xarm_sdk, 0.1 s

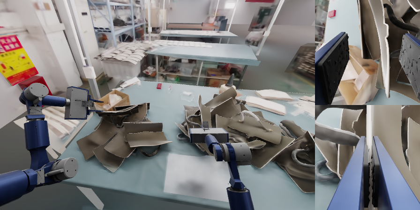R 603 -253 221, 84 -19 -51, -12 -98 16, 1. L 697 332 291, 62 -49 -61, -71 -2 -70, 46. Base. Camera 114 2 753, 79 0 -61, 0 -100 1
right.set_servo_cartesian([603.0, -252.7, 221.0, 162.5, -57.4, 7.9])
right.set_gripper_position(7)
left.set_servo_cartesian([696.6, 332.4, 291.3, -131.2, -21.1, -111.1])
left.set_gripper_position(450)
base.move(0.0, 0.0, 0.0)

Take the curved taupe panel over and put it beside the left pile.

right.set_servo_cartesian([598.6, -246.5, 229.4, 156.9, -58.2, 19.5])
right.set_gripper_position(0)
left.set_servo_cartesian([690.6, 316.4, 301.3, -130.1, -19.9, -112.4])
left.set_gripper_position(453)
